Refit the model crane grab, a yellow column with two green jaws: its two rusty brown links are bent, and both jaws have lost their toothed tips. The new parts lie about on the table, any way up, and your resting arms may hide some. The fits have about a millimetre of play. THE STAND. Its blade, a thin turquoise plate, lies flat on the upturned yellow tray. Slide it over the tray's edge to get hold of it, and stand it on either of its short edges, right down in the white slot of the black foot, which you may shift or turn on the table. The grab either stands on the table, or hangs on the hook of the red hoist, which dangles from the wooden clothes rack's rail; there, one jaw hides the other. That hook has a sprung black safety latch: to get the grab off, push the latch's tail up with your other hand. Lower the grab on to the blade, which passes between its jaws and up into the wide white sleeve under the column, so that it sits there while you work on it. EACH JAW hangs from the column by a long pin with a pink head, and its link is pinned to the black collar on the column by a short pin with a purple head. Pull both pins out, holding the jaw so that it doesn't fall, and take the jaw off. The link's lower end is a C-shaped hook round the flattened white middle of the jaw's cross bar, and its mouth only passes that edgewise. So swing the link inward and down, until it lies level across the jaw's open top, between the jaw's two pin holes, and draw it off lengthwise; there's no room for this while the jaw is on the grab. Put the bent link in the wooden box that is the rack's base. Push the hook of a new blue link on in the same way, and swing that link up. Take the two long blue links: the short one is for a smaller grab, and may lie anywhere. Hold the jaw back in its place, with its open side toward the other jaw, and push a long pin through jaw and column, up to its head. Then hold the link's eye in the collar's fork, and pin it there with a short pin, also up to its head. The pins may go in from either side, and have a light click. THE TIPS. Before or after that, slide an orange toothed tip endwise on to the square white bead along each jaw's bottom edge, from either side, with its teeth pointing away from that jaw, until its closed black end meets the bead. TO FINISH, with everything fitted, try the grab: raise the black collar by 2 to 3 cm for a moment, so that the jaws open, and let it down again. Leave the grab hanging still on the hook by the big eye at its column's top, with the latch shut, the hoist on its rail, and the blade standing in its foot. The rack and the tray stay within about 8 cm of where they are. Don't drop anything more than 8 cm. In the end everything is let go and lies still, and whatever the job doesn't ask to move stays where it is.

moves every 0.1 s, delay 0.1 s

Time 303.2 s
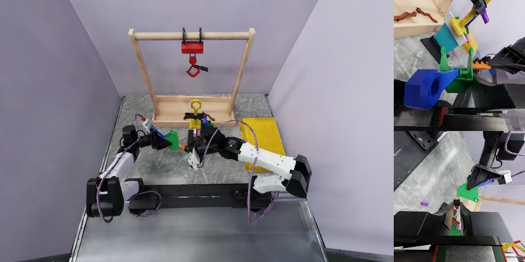C559 R487684338415552501457429557017 L465696357590518540540429442070

R499508505
R500509504
R501508503
R501509502
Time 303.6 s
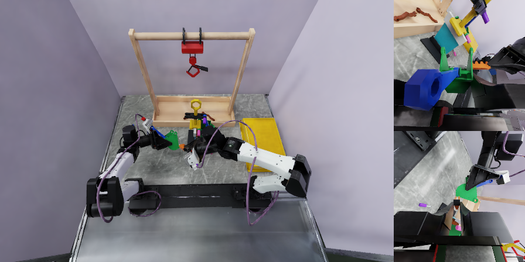C559 R486684339414551502459428556017 L465696357590518540540429442070

R501510502
R502510502
R502509502
R501505501
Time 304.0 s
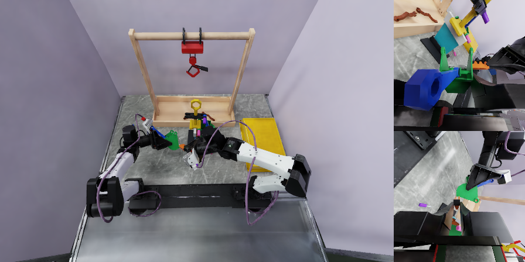C559 R486685339414551502459428556017 L465696357590518540540429442070

R499502501
R498502501
R498503502
R498503502
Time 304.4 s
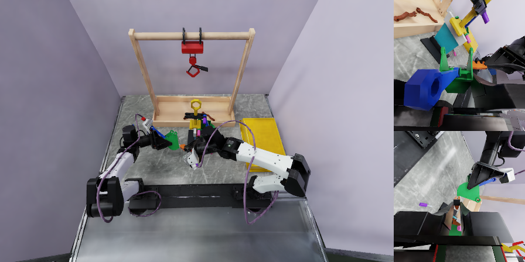C559 R487687340415552502458429557017 L465696357590518540540429442070

R498503502
R497503502
R498502501
R498501500
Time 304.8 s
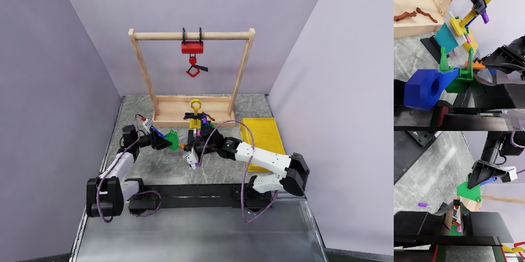C559 R486688341415552503459429557017 L465696357590518540540429442070

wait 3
R497501501
R495503504
R494505506
R494506506
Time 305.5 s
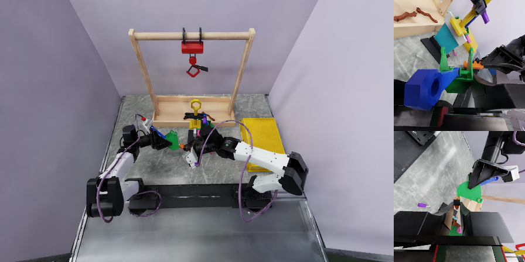C559 R485690342415552503459430558017 L465696357590518540540429442070

R494506506
R494506506
R494507506
R494507506
